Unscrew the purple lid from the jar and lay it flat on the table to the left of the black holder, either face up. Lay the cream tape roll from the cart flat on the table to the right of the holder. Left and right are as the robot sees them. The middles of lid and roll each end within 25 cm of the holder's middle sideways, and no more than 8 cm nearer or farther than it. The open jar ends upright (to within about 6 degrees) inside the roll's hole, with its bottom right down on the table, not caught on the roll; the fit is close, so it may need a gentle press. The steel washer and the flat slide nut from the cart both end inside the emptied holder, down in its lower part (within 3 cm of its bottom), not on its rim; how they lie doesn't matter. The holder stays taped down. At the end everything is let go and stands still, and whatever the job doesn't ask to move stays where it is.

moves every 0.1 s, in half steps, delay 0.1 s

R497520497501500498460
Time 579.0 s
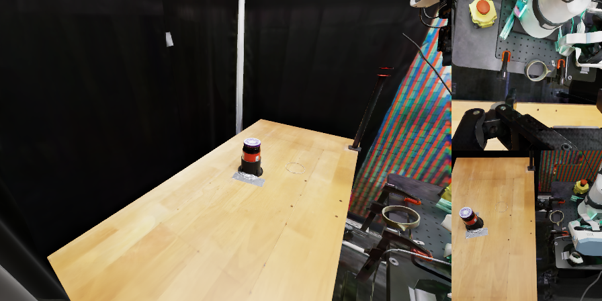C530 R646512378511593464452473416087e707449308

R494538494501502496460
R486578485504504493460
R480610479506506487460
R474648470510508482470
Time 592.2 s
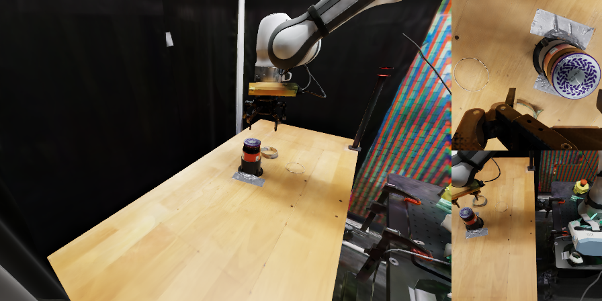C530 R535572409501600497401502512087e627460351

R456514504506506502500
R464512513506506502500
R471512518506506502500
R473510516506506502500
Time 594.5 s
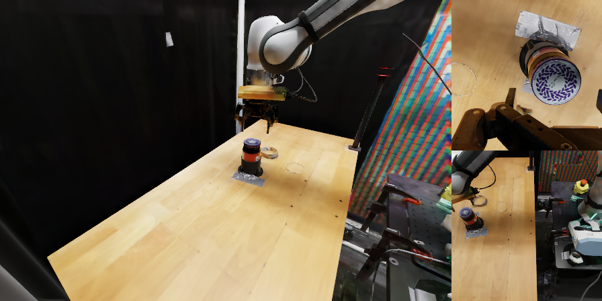C530 R529574409501600500401501516087e623463351

hold
hold
hold
hold
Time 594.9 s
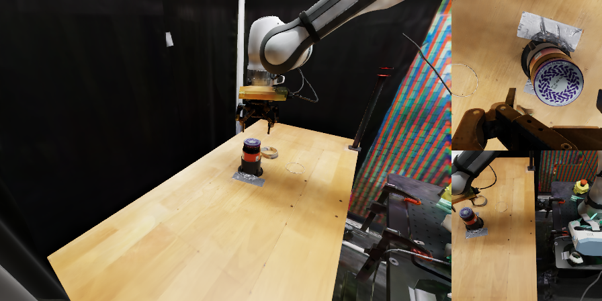C530 R530574409502600499401502516087e623463351

hold
R493518502
R488536504
R486552504
R481564506
R481562506
R481556506
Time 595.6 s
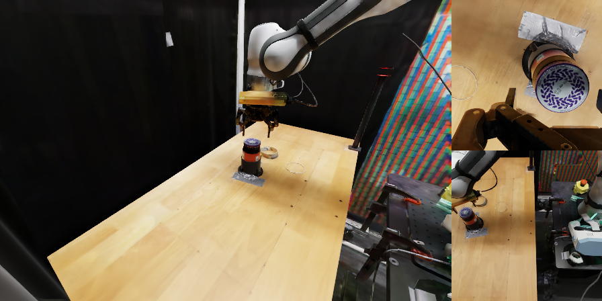C530 R530579409502600500401502515087e622464352

R482538504
R482524504
R482514504
R482510504
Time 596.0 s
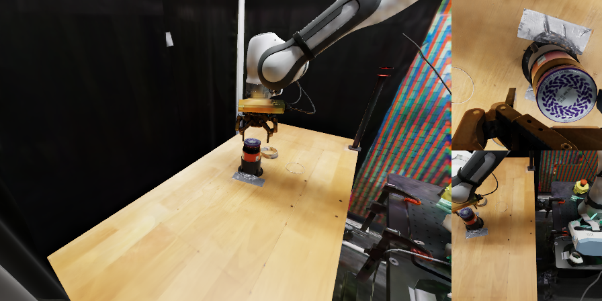C530 R530584409503600500401503515087e620466352

R482508504
R482510503
R485508501
R489506503
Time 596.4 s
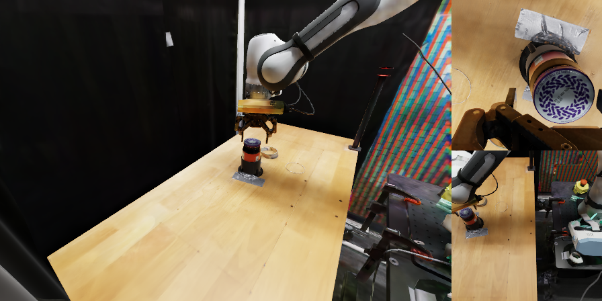C530 R529584409502600500401502515087e620467353

R492502504
R496500505
hold
hold
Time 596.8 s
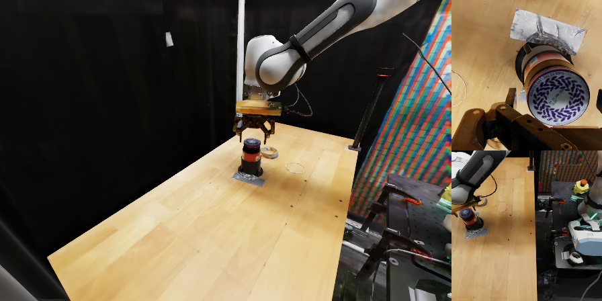C530 R527585409501600500401501516087e619468353

hold
R503498497
R503500497
R503500497
R503498497
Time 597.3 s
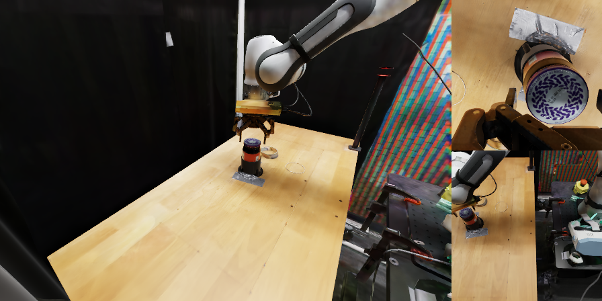C530 R527585410501600500401501516087e619468353

R503498497
R503498497
R505498497500498500460
R505498497500498500460
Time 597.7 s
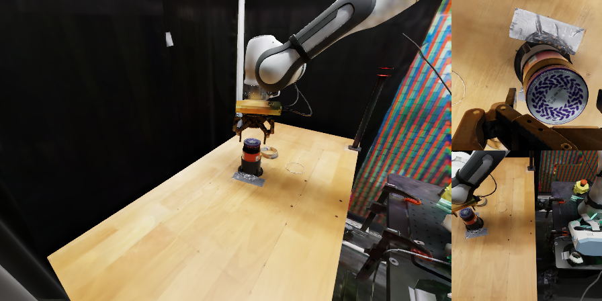C530 R527585410501600500401501515086e619468353

R505498497500500500460
R505500497500500500460
R505500497500500500460
R505500497500500500460
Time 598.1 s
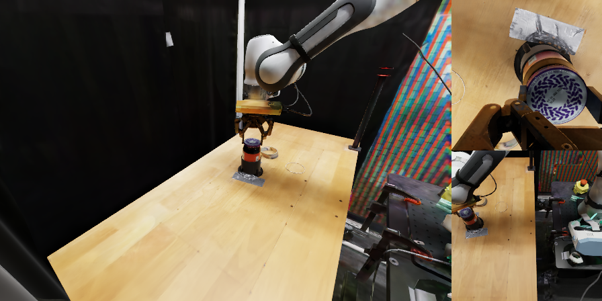C530 R527585410501600500401501515066e619468353

R505500497500500500460
R505500497
R505500497
R505500497
R503500499
R503502499
R502504501
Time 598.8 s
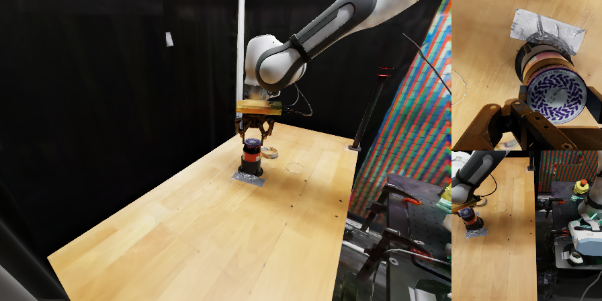C530 R527585409501600500401501515066e619468353

R500504500500476500490
R500504500500452500490
R500504500500412500490
R501504503500380500490
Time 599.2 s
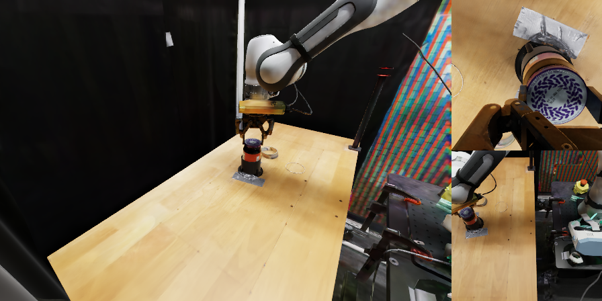C530 R528585409500600499400500500066e619467354

R501504503502360501490
R501504503502352501490
R501504503503348499490
R499504502503346499490
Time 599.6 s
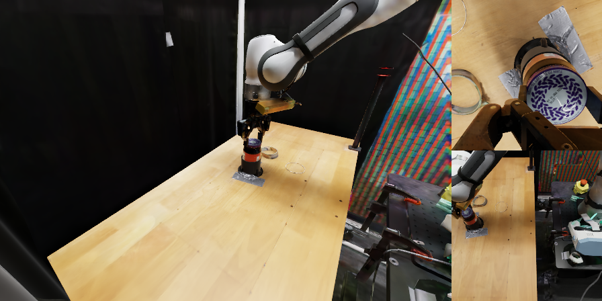C530 R528585409500600499429499429066e622467357

R499504502503344499490
R501504503503344499490
R499506502501358498490
R499506502501372498490
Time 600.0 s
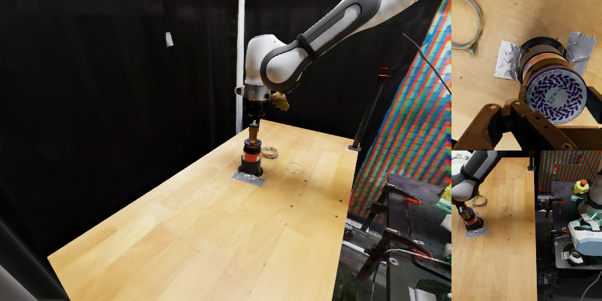C530 R528584410499600500500500400066e623467360

R499504502501416496490
R499504502501452496490
R499498502501478496490
R499490502501490496490
